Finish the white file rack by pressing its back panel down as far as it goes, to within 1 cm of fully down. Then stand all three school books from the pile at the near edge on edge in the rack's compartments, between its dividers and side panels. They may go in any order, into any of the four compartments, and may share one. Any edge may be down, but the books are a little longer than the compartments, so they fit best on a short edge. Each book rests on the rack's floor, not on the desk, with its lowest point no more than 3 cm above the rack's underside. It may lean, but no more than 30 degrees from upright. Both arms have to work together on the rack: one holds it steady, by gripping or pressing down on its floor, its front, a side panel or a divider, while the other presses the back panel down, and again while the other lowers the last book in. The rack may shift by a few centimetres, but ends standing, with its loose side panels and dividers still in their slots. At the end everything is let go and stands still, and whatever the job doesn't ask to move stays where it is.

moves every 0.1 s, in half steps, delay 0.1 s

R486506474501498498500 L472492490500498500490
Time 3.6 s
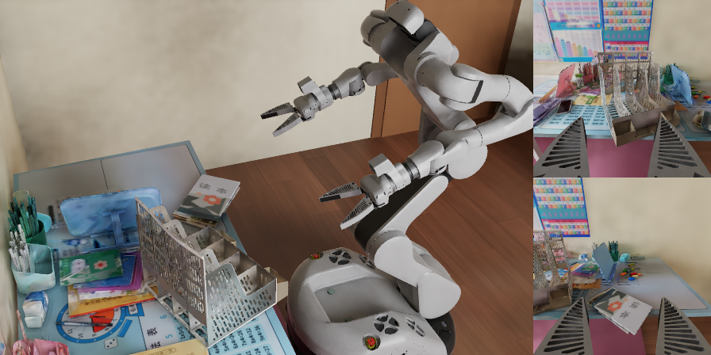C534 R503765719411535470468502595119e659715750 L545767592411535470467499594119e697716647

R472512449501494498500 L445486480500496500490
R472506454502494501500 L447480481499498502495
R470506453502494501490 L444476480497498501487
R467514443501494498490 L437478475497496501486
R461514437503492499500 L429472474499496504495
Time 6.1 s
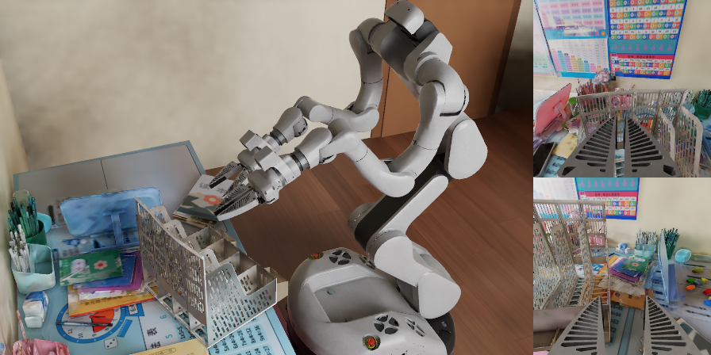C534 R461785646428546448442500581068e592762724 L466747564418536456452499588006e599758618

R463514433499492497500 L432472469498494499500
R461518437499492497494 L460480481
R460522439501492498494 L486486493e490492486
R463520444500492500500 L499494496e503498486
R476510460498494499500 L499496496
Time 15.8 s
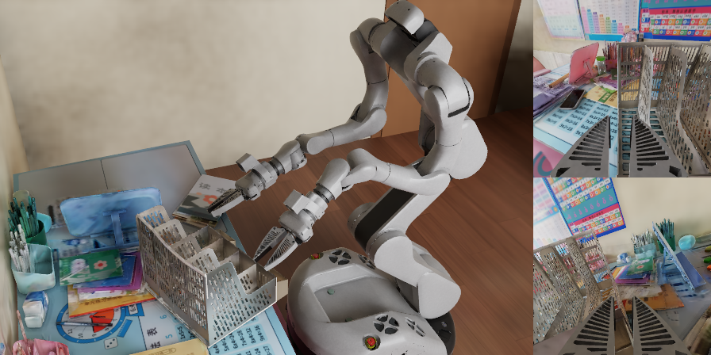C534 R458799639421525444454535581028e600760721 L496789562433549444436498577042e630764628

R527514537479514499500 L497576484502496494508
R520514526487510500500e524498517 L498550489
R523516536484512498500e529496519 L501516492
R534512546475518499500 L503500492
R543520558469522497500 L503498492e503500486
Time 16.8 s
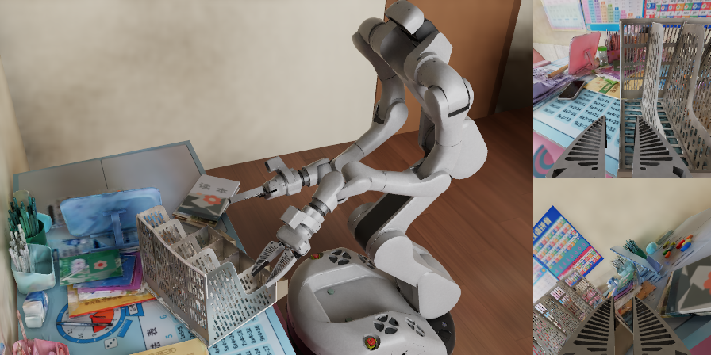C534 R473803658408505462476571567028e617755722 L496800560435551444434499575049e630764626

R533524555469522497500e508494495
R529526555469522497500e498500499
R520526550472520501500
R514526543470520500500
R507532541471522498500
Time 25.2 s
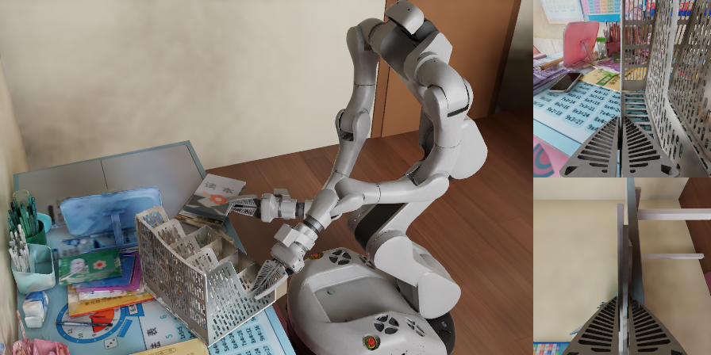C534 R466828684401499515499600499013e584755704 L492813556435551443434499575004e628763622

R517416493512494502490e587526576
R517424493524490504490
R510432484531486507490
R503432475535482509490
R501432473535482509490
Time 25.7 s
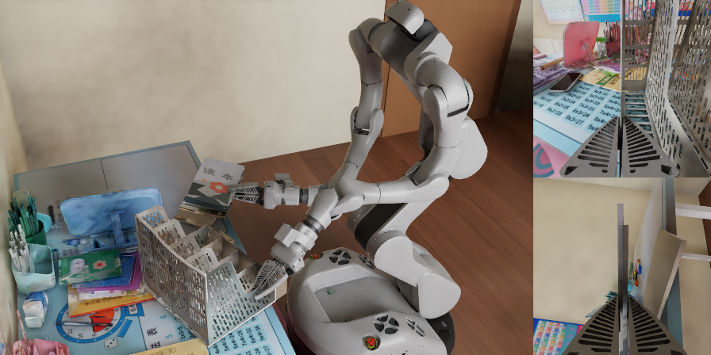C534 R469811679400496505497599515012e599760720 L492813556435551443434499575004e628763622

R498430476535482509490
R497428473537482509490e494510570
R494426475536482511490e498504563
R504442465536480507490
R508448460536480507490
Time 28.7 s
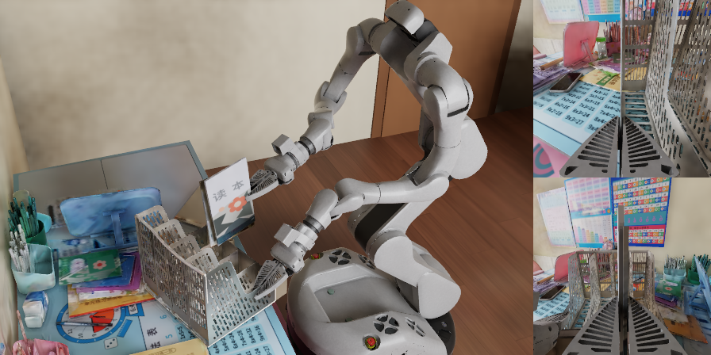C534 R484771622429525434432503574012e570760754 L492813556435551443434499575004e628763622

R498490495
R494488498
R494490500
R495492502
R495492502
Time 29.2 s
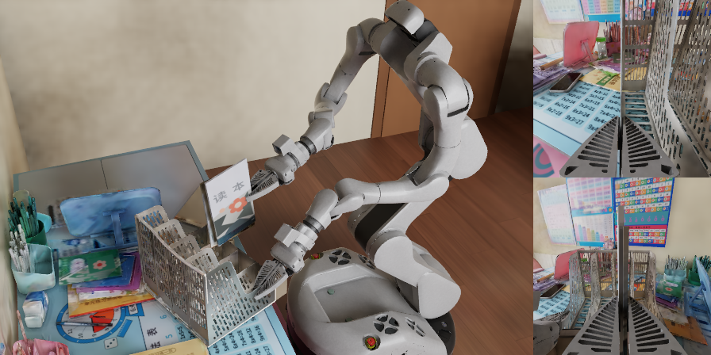C534 R485771620429526434432502573012e570761752 L492813556435551443434499575004e628763622

R495492502
R496496501
R497498501
hold
hold
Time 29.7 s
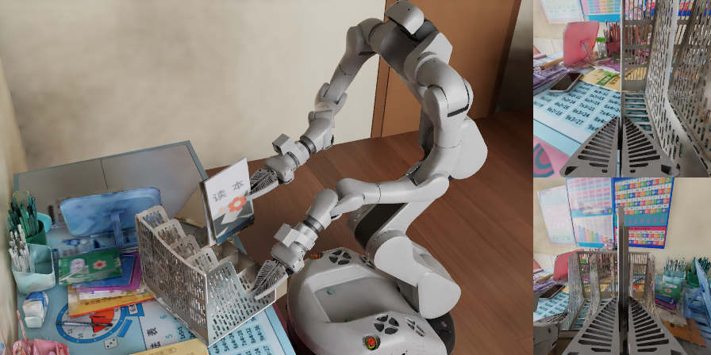C534 R484770621429525434432501574012e569761750 L492813556435551443434499575004e628763622

hold
R477502481
R455504460
R457498461
R456496458498498499490
R449500452
R444500448
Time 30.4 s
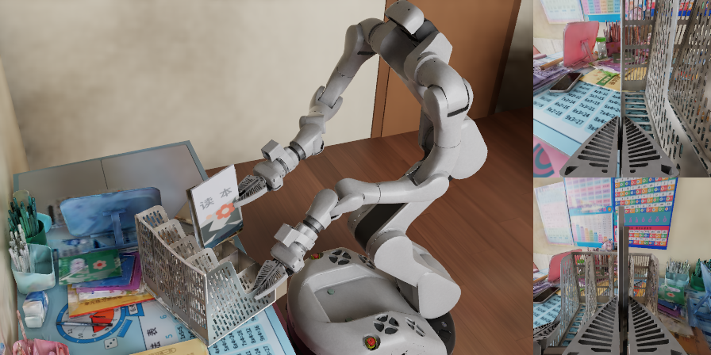C534 R474771613429525434432500573012e564761743 L492813556435551443434499575004e628763622

R465496466
R467504467
R457516459
R452518457498498499490e486492450
R464536470495498496490e503498463
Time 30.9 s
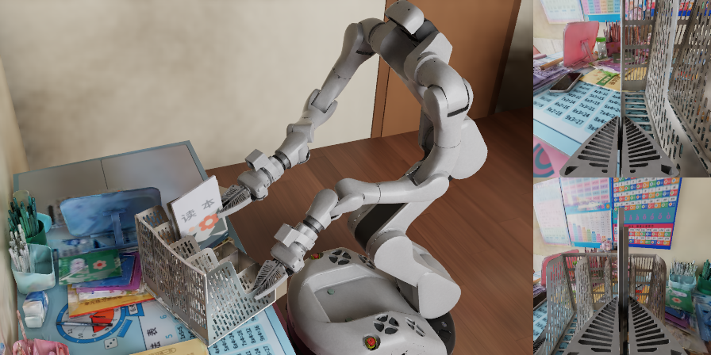C534 R463774603429525434432501573012e559759733 L492813556435551443434499575004e628763622

R472556483492500493490
R482550491494500494490
R488550498496500494490
R492550499493500495490
R493548502495500496490
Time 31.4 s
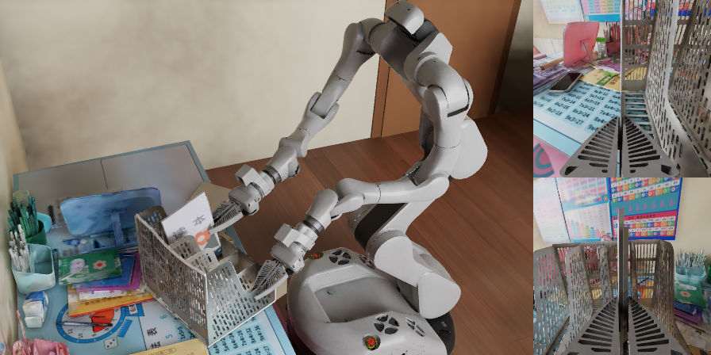C534 R457788600431525432431508572012e560759727 L492813556435551443434499575004e628763622

R497532501
R501524498496500499490
R503524497
R503526497
R503518499
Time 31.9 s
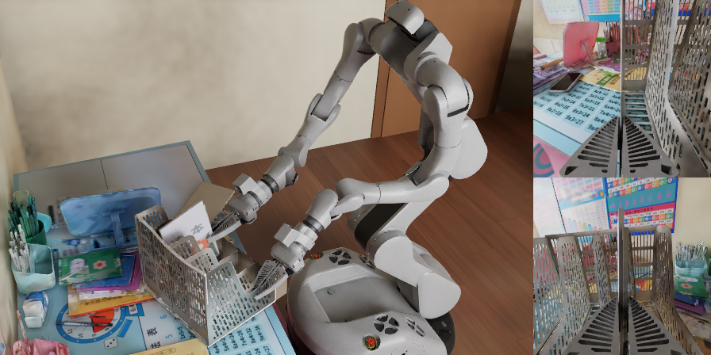C534 R456794600431524432432510572012e561759726 L492813556435551443434499575004e628763622

R503514499
R503512497
R503512497
R503514497
R504518499
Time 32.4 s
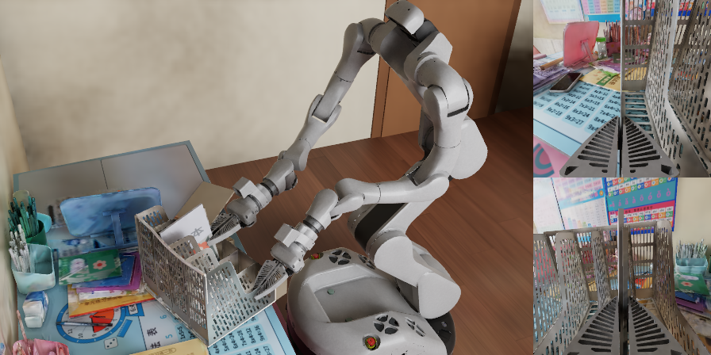C534 R456797600431523432432510572012e562759725 L492813556435551443434499575004e628763622

R504520499
R504518499
R506516500
R506514502501500496521
R506514502501500496521
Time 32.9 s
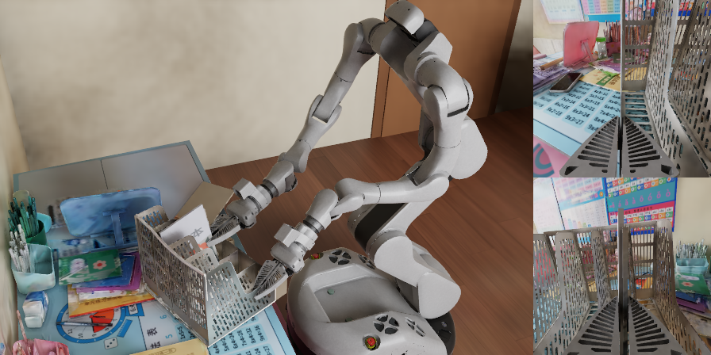C534 R456797600431523431432510572014e562759724 L492813556435551443434499575004e628763622

R506514500501500496517
R504510501
R504508501
R502506501
hold
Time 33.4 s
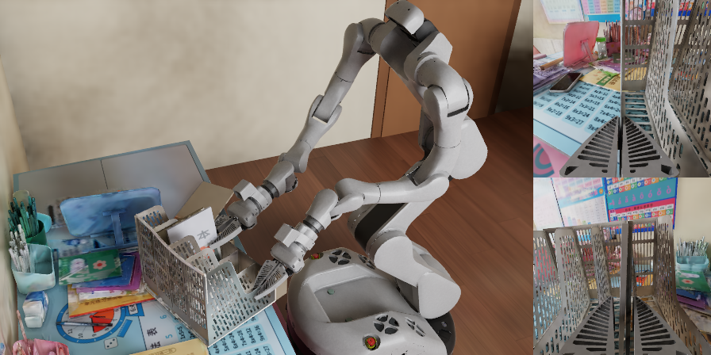C534 R456799600431524432432511572031e563760726 L492813556435551443434499575004e628763622

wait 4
R523478523
R549458547
R552458557
R545468557
R542468555
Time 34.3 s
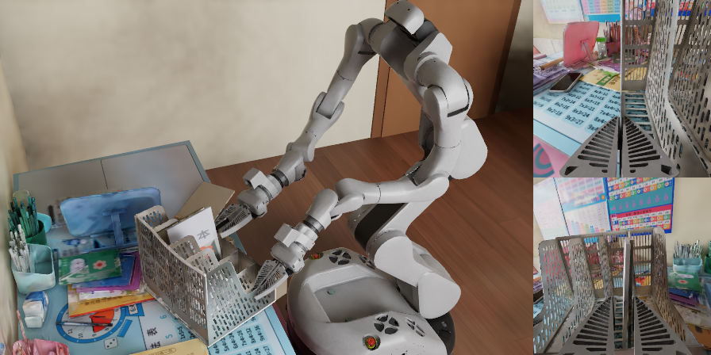C534 R465792607431524431432511572031e566761736 L492813556435551443434499575004e628763622

R527480537
R522492544492506499500
R522494561482512498500
R516498549485510499500e557506525
R509508550482514498500e564506512
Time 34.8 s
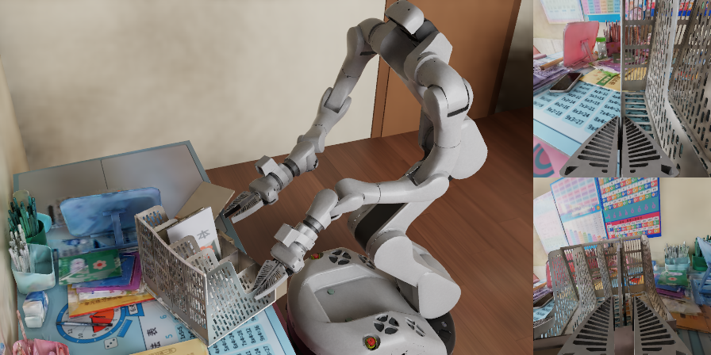C534 R473789620428520433436518575031e576763747 L492813556435551443434499575004e628763622

R512512560472518496500
R511514545480512497500
R508514548479514499500
R505512562473518499500
R507512545481514500500
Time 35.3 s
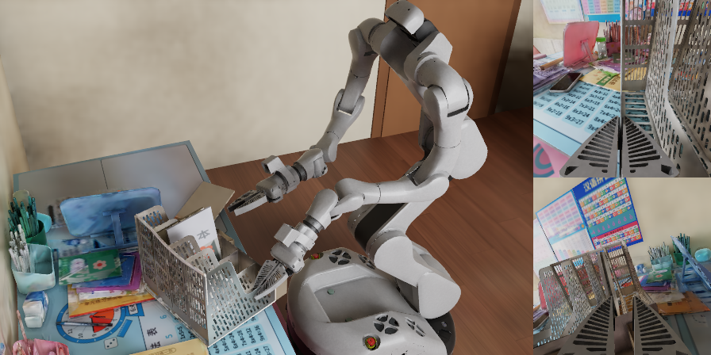C534 R476793632420509441447536577031e589763749 L492813556435551443434499575004e628763622

R506512547479514499500
R506512560473518499500
R506514549482514498500
R506514549480514497500
R505514563472518496500
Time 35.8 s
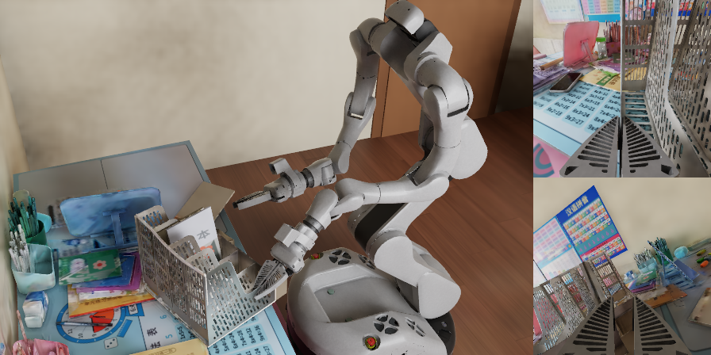C534 R478796642414501449456550575031e598763746 L492813556435551443434499575004e628763622

R506514547480514497500
R506512547479514499500e531496467
R505514563471518498500
R508514548480514497500
R506512547482516498500
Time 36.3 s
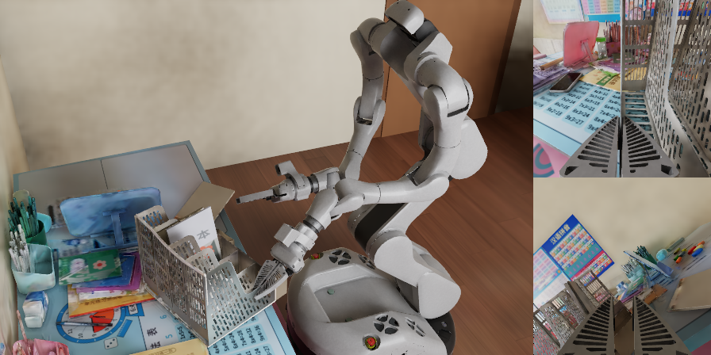C534 R480801654408494461467567567031e605762738 L492813556435551443434499575004e628763622

R507514564474520497500
R506510547482514498500
R504510546481514500500
R504518565473518499500
R505510544481514500500
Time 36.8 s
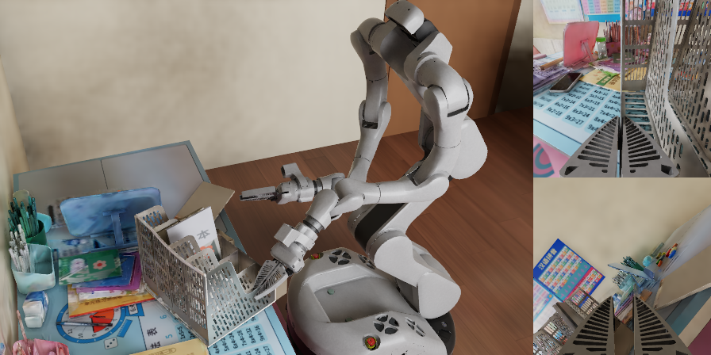C534 R482806666404491475478580556031e608760731 L492813556435551443434499575004e628763622

R505514540482514498500e514488456
R500524558474520497500e510486444
R504540555468520495500
R497540550467520497500
R489542543465520496500
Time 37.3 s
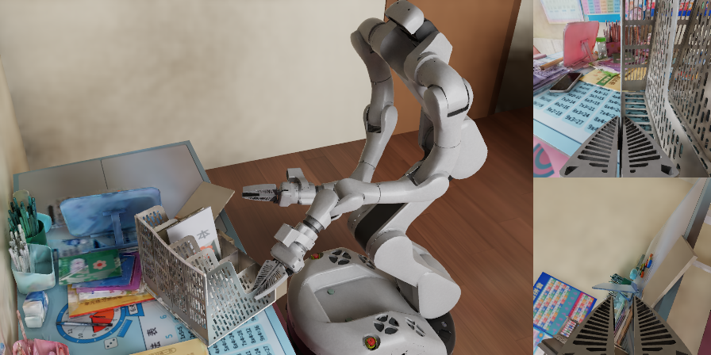C534 R482813680401490493489591539031e609758719 L492813556435551443434499575004e628763622

R484544537465520496500
R481542529469520497500
R478536520475516497500
R479528511479512499500e450496473
R485512505487506500500
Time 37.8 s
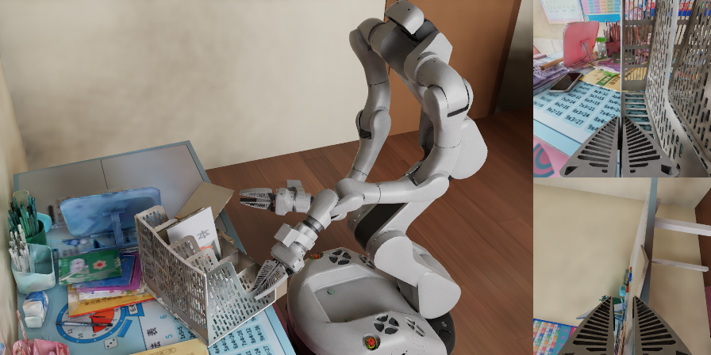C534 R479825689401496513497599514031e599755706 L492813556435551443434499575004e628763622

R483504505493504502500
R487512512491506501500
R487514508489506500500
R487510506491504501500
R490506505494504500500
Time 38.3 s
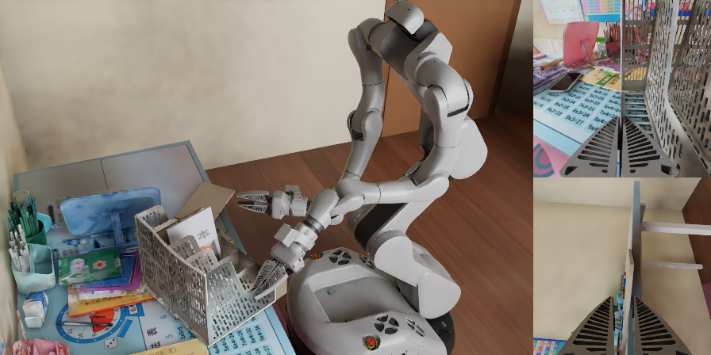C534 R477829691402497518498600505031e591755703 L492813556435551443434499575004e628763622

R492506505494504500500
R492506505496504501500
R492506505496504501500
R490504503496504501500e484500498
R492502504e493502502
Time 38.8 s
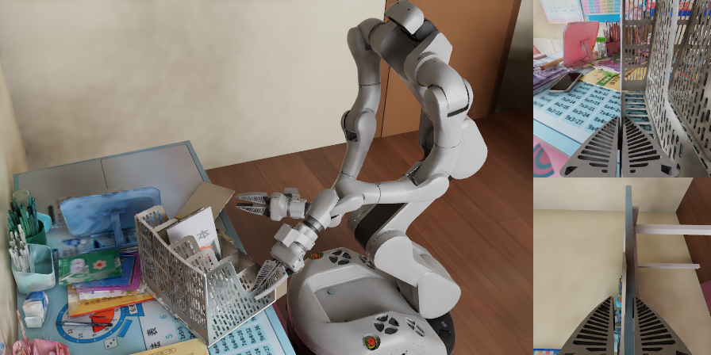C534 R477832691402501522500600498031e585753700 L492813556435551443434499575004e628763622

R486492510
R492494505
R496496501
R497496501
R497496501
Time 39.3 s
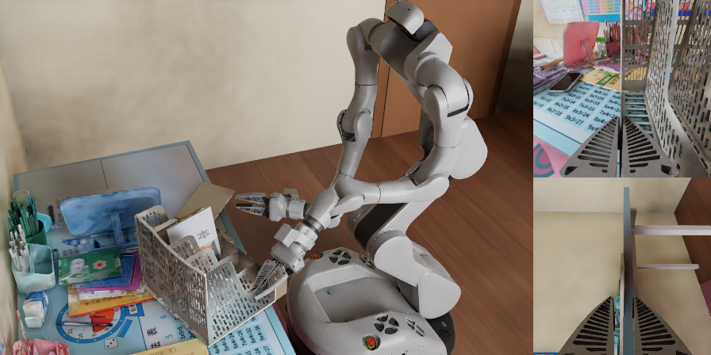C534 R475832692402499522499600500031e584754701 L492813556435551443434499575004e628763622

hold
hold
hold
R480498503e496504505
R466498505e484502503
R462492512
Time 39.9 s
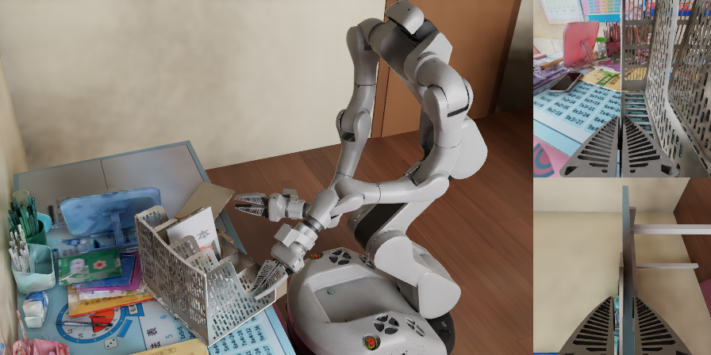C534 R473832692402500522500600500031e583754701 L492813556435551443434499575004e628763622

R468494507
R473498505
R477500504
R482500504
R484500503
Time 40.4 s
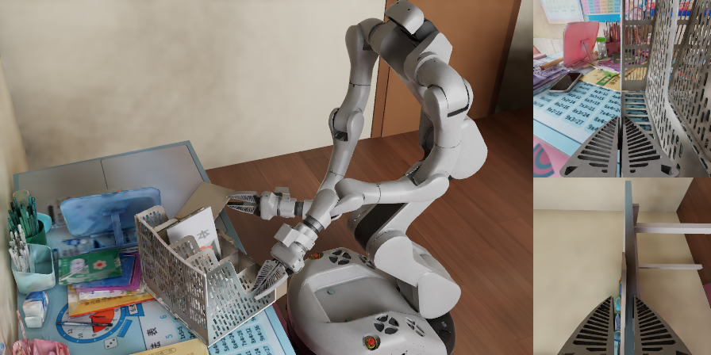C534 R466832694402499522499600501031e577753700 L492813556435551443434499575004e628763622

R487498502
R487500502
R487500502
R489500502
R493500502497500501469
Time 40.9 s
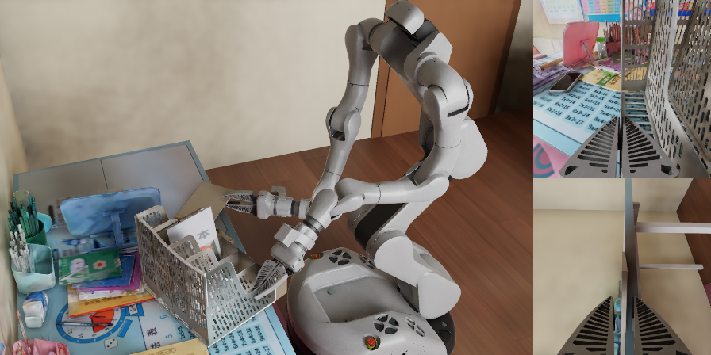C534 R464831695402499522499600500031e575752700 L492813556435551443434499575004e628763622

R497502501497500501469
R498502499498502499489
hold
hold
hold
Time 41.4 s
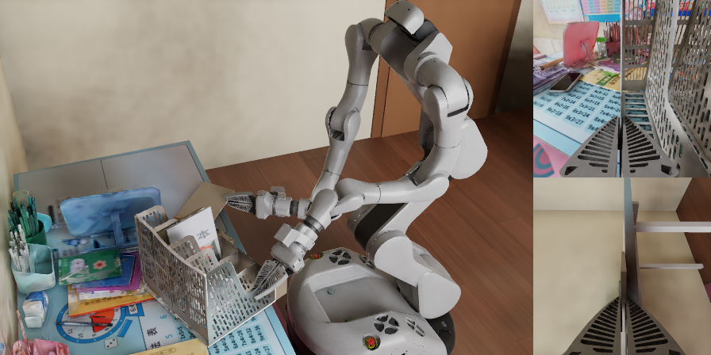C534 R463831695402500522499600499005e575753701 L492813556435551443434499575004e628763622

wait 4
R503466499
R507430498
R512412502505496498496e628556627
R519400505509492499496e609540622
R518390504522488504496e575528615
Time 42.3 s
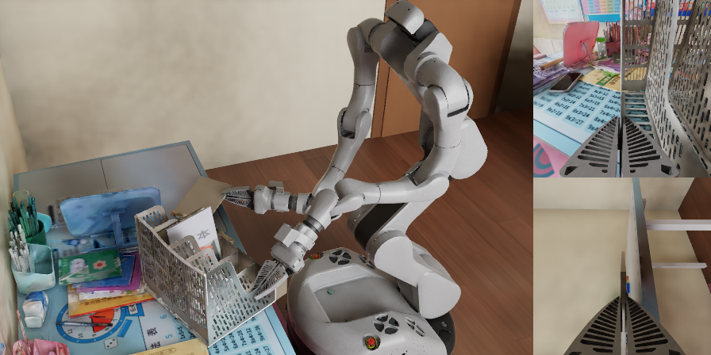C534 R462821692402500521500600500005e587759713 L492813556435551443434499575004e628763622

R512402502532484505496e538520605
R501416498536482507496
R496418494536480507496
R489414494535480509496
R484408496535480510496e475496593
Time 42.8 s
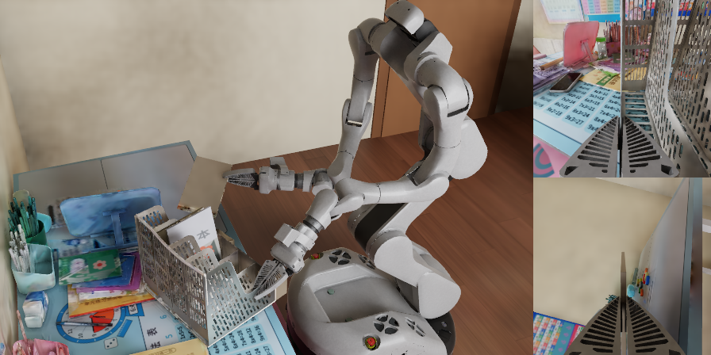C534 R465801689400495504496596527005e593763739 L492813556435551443434499575004e628763622

R483408489534480512496e486490580
R496428475536478507496
R500436470537478505496
R498436465536478507496e494478570
R500440458536478507496e500478559
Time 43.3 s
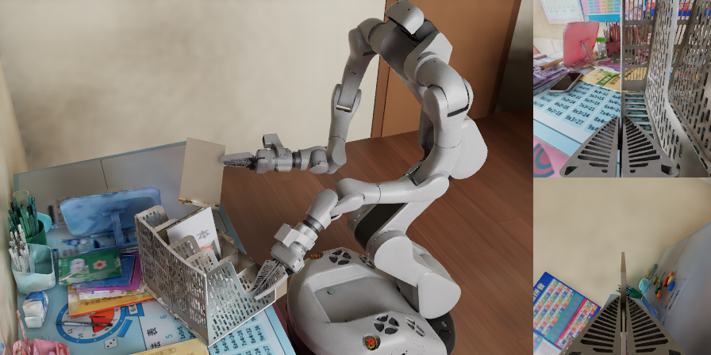C534 R461782686402490484483584552005e585760761 L492813556435551443434499575004e628763622

R509458452537478505496
R506456447536478507496
R502452448536478507496
R503454439536478507496
R504456436535478509496
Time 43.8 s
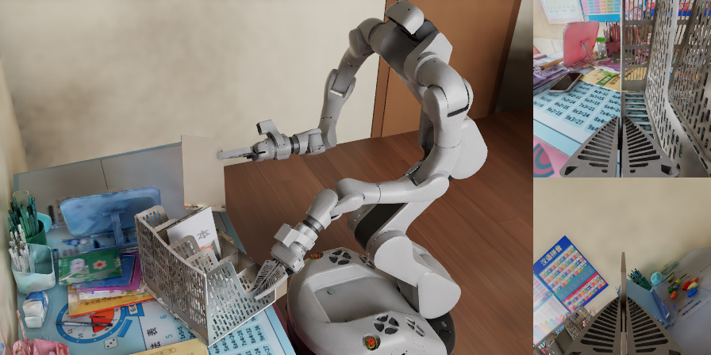C534 R462772675407496464470564571005e580754774 L492813556435551443434499575004e628763622

R504462431533478508496
R505464427533478508496e461482514
R504474455521486508496e480492503
R506480453521486508496
R506480436530482506496
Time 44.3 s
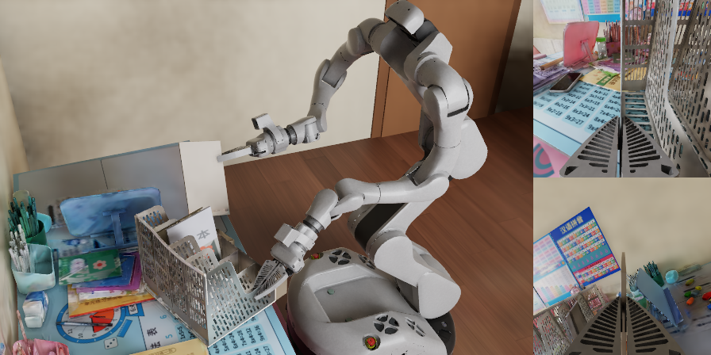C534 R463765661414504449455541579005e569749778 L492813556435551443434499575004e628763622

R505480451521486506496
R505482451519488505496
R509486435528484504496e461498479
R505482451519486505496
R503478456517488506496
